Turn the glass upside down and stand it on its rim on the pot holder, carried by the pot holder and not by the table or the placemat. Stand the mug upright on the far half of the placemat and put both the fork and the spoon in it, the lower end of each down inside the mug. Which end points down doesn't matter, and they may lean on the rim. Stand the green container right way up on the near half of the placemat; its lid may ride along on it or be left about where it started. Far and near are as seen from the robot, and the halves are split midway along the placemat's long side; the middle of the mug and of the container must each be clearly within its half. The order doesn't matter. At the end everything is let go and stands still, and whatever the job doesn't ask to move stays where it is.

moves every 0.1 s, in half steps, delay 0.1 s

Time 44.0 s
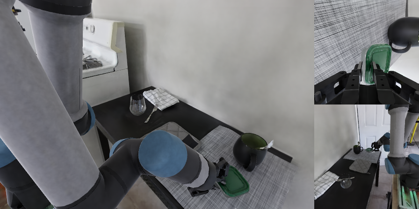C533 R549617309563574523570433525017

R509556469500508500490
R507546484
R504530491
R504518495
R504510495499500498518
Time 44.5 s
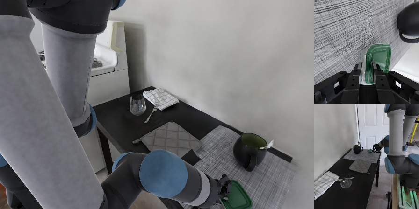C533 R549625306563575522571433523017

R504504495499500498518
R503502498499500498518
R503500498500500500518
R503500498500500500510
hold
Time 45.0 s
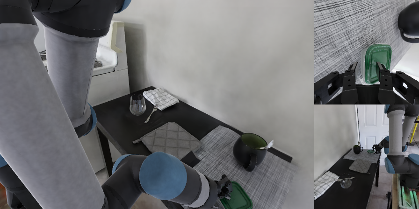C533 R550625305563574521571433523035

hold
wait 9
R489488497
R481478496
R462460500497492499500
R446444508494482499500
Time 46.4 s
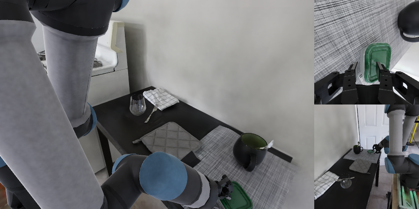C533 R549624305563574521571433523035

R435446543486454497506
R428452576479428497506
R424460612474400493511
R421468637470380490511
R420472654472366485511
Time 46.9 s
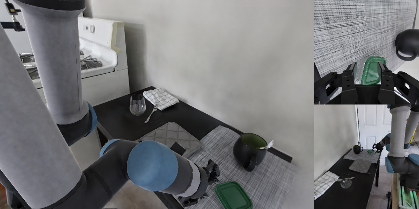C533 R539617314555576534557436551041

R418474665474360478511
R418472670478356473512
R418472670485356469512
R416470671489354464512
R416470671495354463512
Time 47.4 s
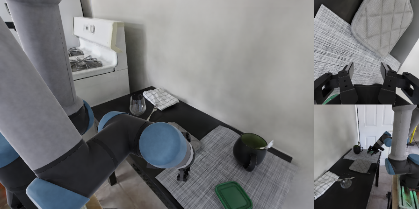C533 R527614339529577557498441581057

R416470671502356458512
R416470671508356457511
R416470671516358454512
R416470674522360453511
R414470675531362452512
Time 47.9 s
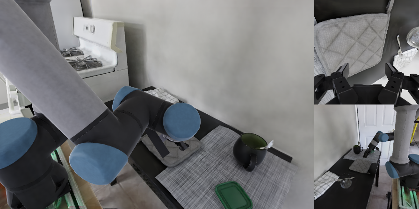C533 R515610362500573568438447557068

R414472675538364452511
R412472676546366452510
R412472676551368454509
R414472675558372454505
R414472675562374456505
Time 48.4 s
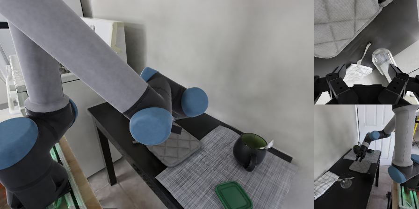C533 R501606391463562569408465482084

R420476659562388463500
R428478645560400467500
R444484613549424476500
R457488586537442484500
R471492556524464490500
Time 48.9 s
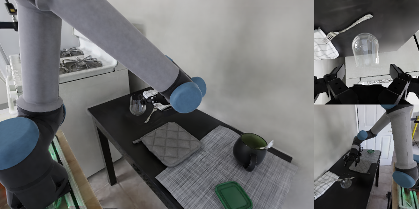C533 R491602412439552560428493431085

R484496534515478493500
R490498518508488497500
R496498509503494498500
R499500506
hold
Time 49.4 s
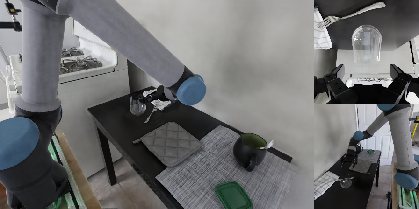C533 R489602416435550557434500425085

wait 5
R495506503506500506500
R491512508509500511500
R477530519524500527500
R465544527536502541500
R452554537544502550500
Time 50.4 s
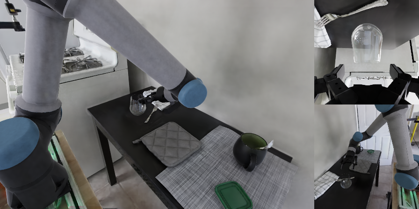C533 R487604418432544558435500424085

R443558545546502554500
R442548551539502546500
R440538552531502537500
R451524545520502525500
R458516538512502516500
